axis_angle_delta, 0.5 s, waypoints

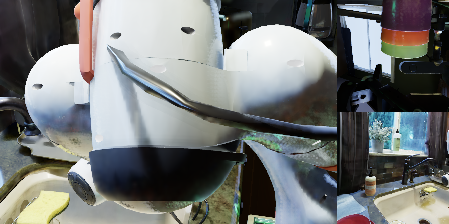R 325 251 140, 93 -35 6, 36 93 -1, 88. Camera -595 68 545, 89 23 -40, 25 -97 0

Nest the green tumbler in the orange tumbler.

position: -1.1 -0.4 0.4; rotation: 0.51 0.29 -0.81 1.8
